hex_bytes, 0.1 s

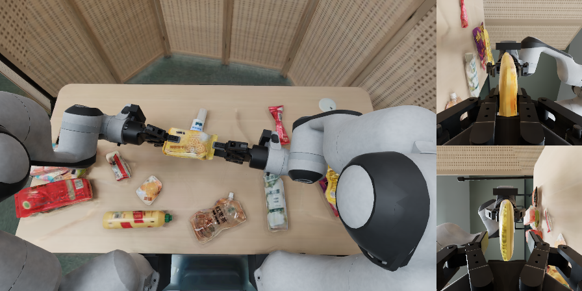R 3 705 269, -98 1 20, 0 100 0, 56. L -134 698 296, 98 2 -19, 2 -100 0, 18. Camera 903, 1 93 37, 100 -1 0

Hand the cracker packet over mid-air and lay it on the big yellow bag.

8028058208008008005857FC801801800800800FFC
